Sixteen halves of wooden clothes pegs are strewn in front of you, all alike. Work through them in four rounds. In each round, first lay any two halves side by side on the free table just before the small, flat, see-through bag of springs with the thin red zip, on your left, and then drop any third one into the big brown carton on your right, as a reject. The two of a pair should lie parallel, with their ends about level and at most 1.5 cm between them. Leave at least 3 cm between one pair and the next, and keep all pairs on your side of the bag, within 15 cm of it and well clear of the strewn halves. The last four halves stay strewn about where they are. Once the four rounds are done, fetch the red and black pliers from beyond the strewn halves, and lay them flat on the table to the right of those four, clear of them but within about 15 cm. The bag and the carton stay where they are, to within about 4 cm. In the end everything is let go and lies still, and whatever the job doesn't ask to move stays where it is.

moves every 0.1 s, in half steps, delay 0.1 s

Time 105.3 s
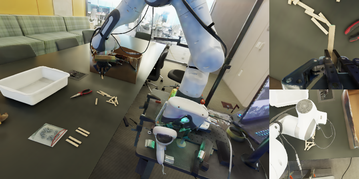C530 R457616481501600503404502471009e527479417

R539380591496478499492
R539382591496478499492
R537382592496478499492
R535384594496476499492
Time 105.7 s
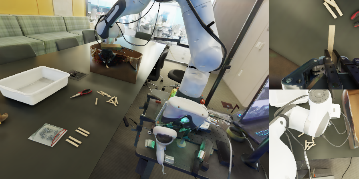C530 R462599496501600503407502464009e534474420

R534386597496476499492
R531406591496478499492
R527424586496480499492
R522440581496480499492
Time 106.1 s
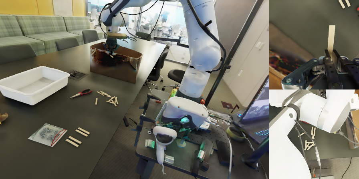C530 R466584511500600503410502456009e538473425

R514464556496484499492
R509478564498486499492
R507488572498486499492
R509490586498484499492
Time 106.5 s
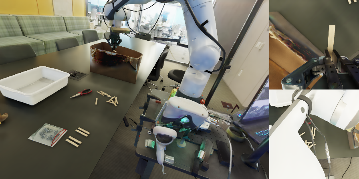C530 R470577521500600503413502451009e540474429

R506494568496486501492
R506500575496486501492
R503504578494486501492
R501504586495486503492
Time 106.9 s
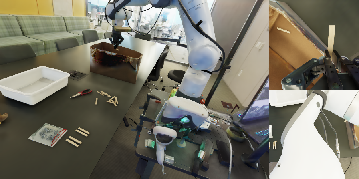C530 R473575533502600504415504447009e539480434

R494504567495488503492
R493506572495488505492
R491506574493488506492
R490504579493488506492
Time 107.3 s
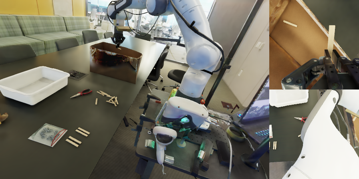C530 R475576544503600504417505445009e538488442

R489504564495488505492
R488506561496488507492
R486506551496488507492
R484504545496490507492
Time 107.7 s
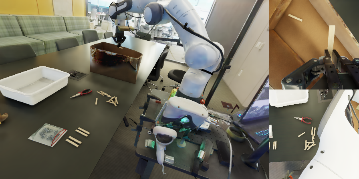C530 R477576553504600503418505443009e538499449

R485502541496490507492
R484504535496490509492
R483504531498490509492
R485506522502490510492
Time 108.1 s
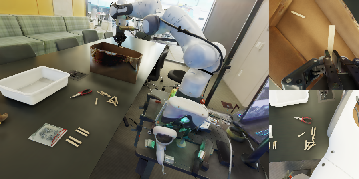C530 R478577559504600502419504442009e540512455

R484502512500490510492
R484498504500492508492
R485496498498492507492
R486494495498492507492
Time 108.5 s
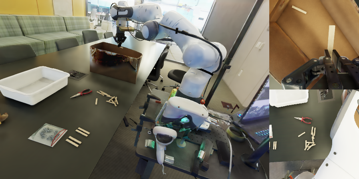C530 R477578562502600504419504441009e541518458

R488496493496492507492
R490496494496492507492
R492498494497494505492
R495500497
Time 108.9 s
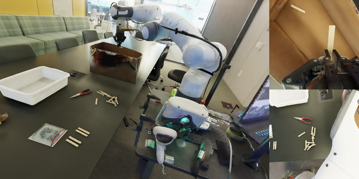C530 R477577562501600504420503440009e541519458

R495500497
hold
hold
hold
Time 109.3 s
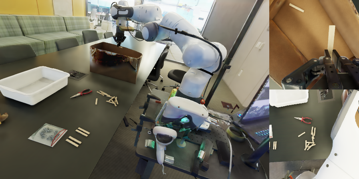C530 R476577561499600503421501438009e541520458

hold
R502500500500500500519
R502500500500500500519
R502500500500500500518
R502500500500500500509
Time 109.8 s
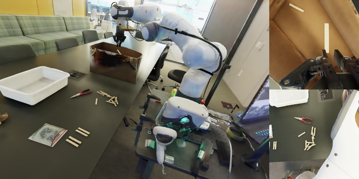C530 R476577561499600503421501438022e541520458

hold
hold
hold
hold
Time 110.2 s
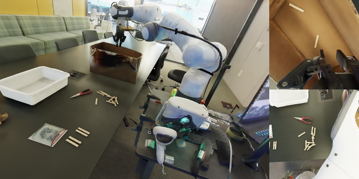C530 R476577561499600503421501438027e541520458

hold
hold
hold
hold
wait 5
